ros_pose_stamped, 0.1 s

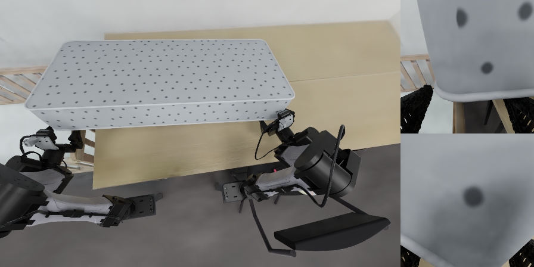R 305 -393 88, 96 23 -15, 27 -92 30, 94. L 334 456 80, 98 -14 -14, -14 -99 -5, 94. Camera 53 -5 711, 29 -11 -95, -14 -99 7
right_pose: {position: {x: 0.3049, y: -0.3928, z: 0.0880}, orientation: {x: 0.732, y: 0.203, z: 0.650, w: 0.022}}
right_gripper: {position: 0.0940}
left_pose: {position: {x: 0.3344, y: 0.4559, z: 0.0798}, orientation: {x: 0.752, y: -0.071, z: 0.655, w: 0.030}}
left_gripper: {position: 0.0940}

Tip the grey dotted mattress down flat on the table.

right_pose: {position: {x: 0.3075, y: -0.3772, z: 0.0641}, orientation: {x: 0.732, y: 0.202, z: 0.651, w: -0.011}}
left_pose: {position: {x: 0.3424, y: 0.4749, z: 0.0584}, orientation: {x: 0.754, y: -0.047, z: 0.655, w: 0.003}}
